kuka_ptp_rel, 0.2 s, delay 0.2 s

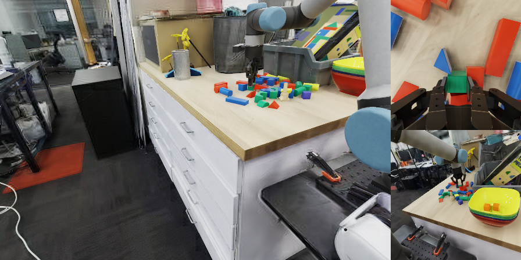R joints -194 -64 94 -120 -90 -49, 638 -21 40, 0 0 -100, 57 -82 0, 28. Camera -101 582 303, 81 -34 -47, -42 -91 -6

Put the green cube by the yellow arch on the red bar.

PTP_REL {A1 -0.01, A2 -1.28, A3 -1.71, A4 2.97, A5 0.00, A6 -0.02}
GRIP(0.3)
